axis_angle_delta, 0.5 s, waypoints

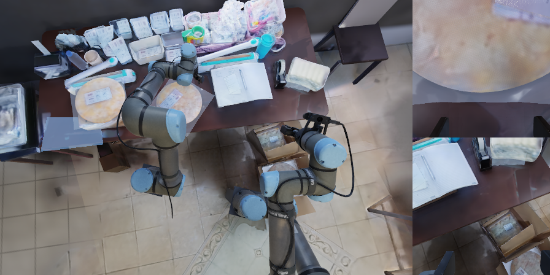R 365 -345 415, 47 -1 -88, -1 -100 1, 88. L 659 198 44, 0 0 -100, 33 95 0, 88. Camera 81 -27 1258, 19 5 -98, 24 -97 0

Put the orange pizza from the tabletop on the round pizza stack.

left position: -1.2 0.0 -3.1; rotation: -0.11 0.99 -0.07 0.2
